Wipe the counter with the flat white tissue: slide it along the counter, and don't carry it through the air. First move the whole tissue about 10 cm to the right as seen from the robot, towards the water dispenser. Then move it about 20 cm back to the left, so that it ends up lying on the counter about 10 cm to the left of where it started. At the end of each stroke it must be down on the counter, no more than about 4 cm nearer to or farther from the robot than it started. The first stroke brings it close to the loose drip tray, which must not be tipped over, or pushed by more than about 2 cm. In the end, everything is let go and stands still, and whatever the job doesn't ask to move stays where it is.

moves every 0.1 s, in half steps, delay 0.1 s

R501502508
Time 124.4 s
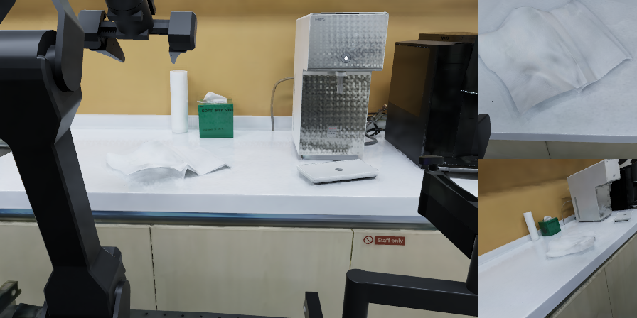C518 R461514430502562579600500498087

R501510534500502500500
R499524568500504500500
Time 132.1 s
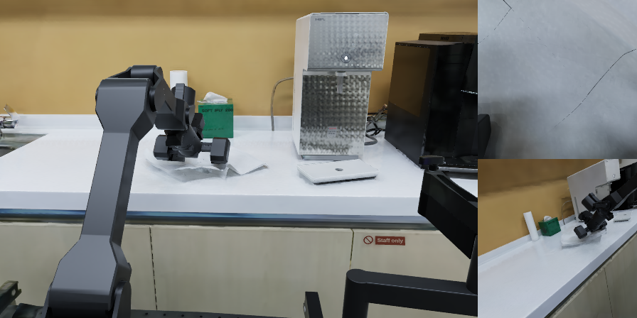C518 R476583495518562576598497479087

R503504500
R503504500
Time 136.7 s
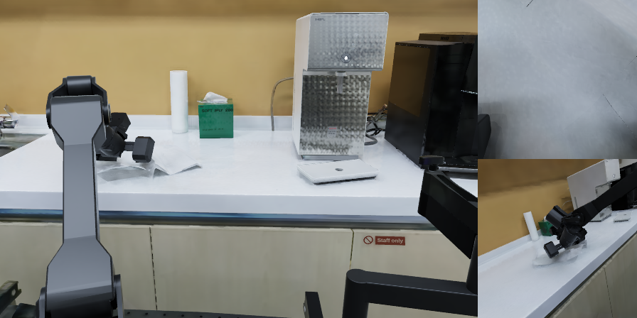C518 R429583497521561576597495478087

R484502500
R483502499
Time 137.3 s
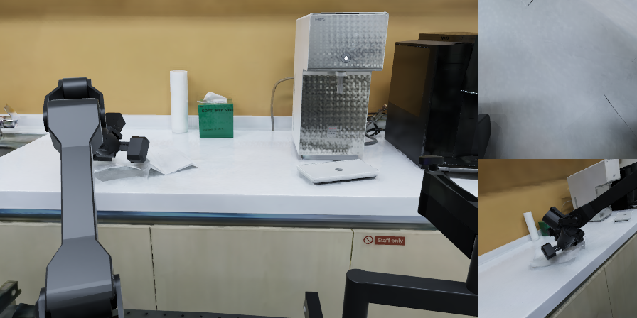C518 R426583497521561576597495478087

R484502500
R486500499
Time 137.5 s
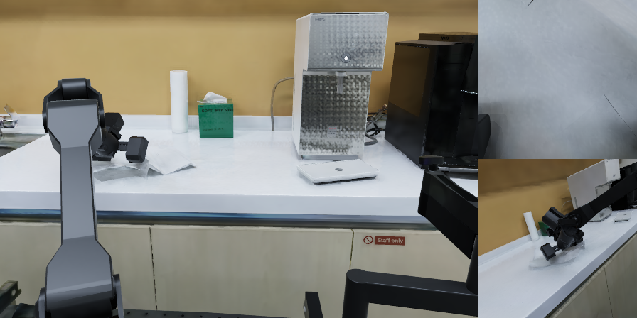C518 R425583498521561576597495478087

R486500499
R487502500
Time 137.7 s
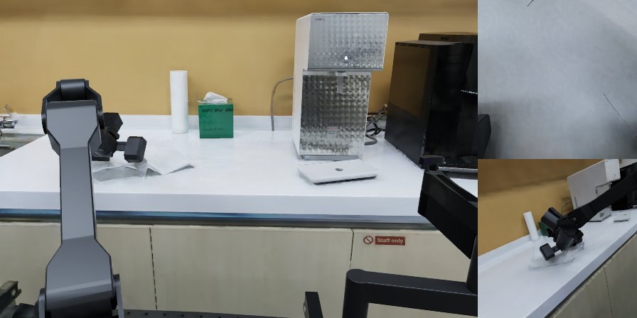C518 R424583498521561576597495478087

R484502500
R486502499
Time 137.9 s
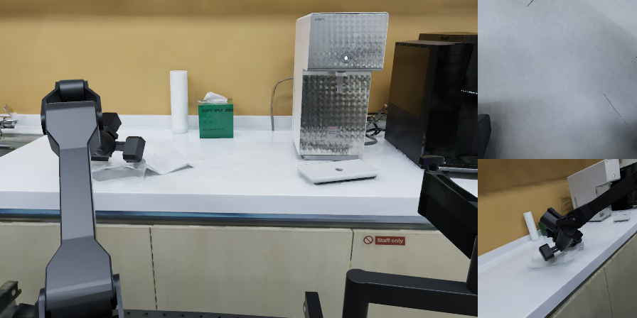C518 R423583498521561576597495478086

R488502498
R493502499
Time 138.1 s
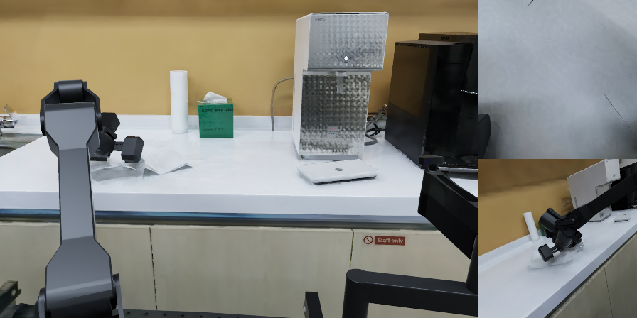C518 R423583498521561576597495478086

R494500501
R493502499
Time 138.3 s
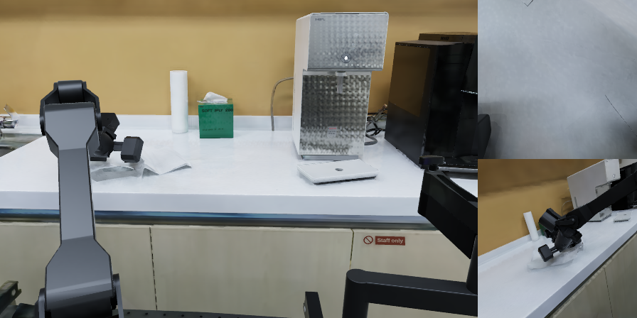C518 R422583498521561576597495478086

R496500499
R496502499
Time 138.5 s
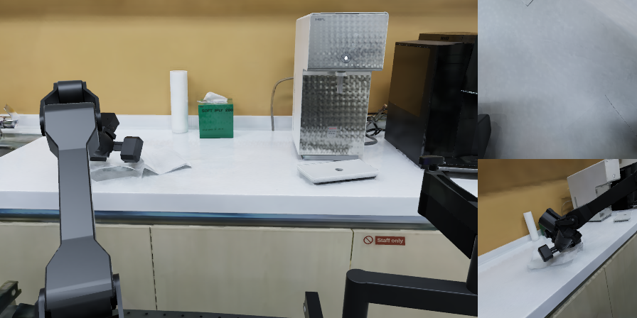C518 R422583498521561576597495478086

hold
hold
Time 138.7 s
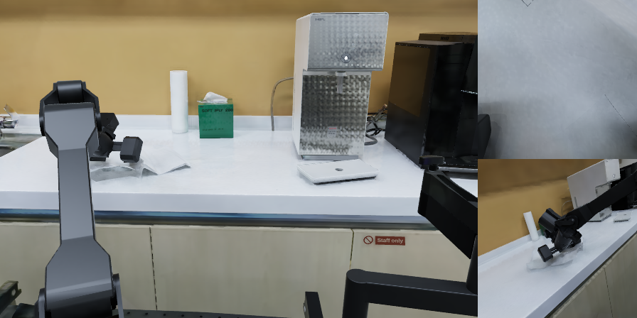C518 R422583498520561576597495478086

hold
R501482496500498500500
R500464490500496500500
R497438475502492501500
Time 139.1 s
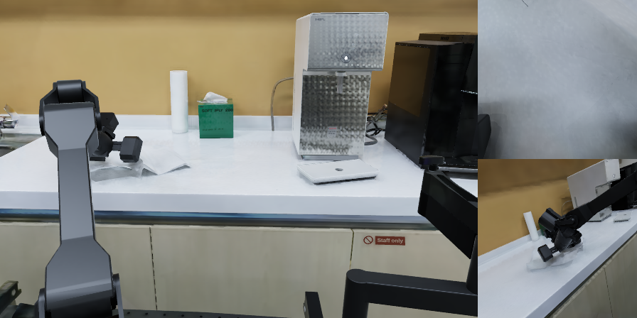C518 R421582496518563575598495480086

R499414463503488500500
R500408452506488499500
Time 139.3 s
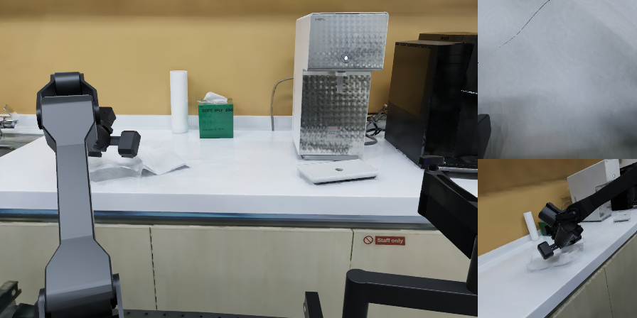C518 R421574493515562577599495484086

R500414446504488501500
R499426438503488500500
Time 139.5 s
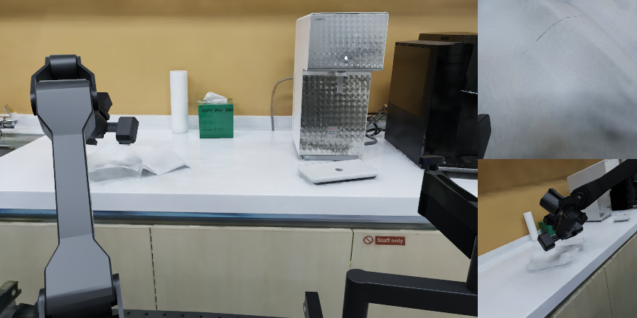C518 R420566488512562578599496488086

R499426433503488500500
R499442443503492500500
